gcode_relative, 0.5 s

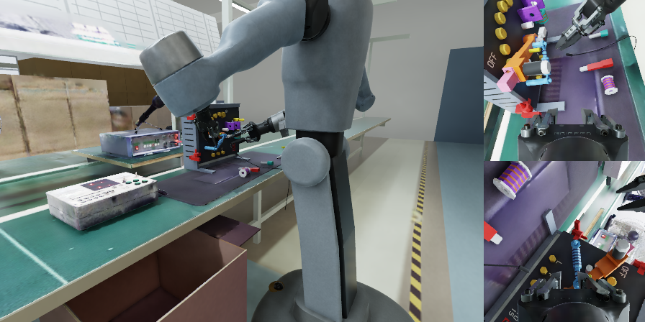R 405 -67 134, 83 42 -37, 9 55 83, 26. L 375 97 148, 25 -57 -79, -96 -6 -26, 39. Camera -273 801 309, 57 -79 -24, -81 -59 0

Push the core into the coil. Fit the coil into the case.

T1 G91 G1 X-11.3 Y-44.6 Z-1.1 A1.6 B7.7 C-2.5 S26.5
T2 G91 G1 X-28.2 Y-31.2 Z-35.3 A1.8 B5.6 C2.6 S39.4
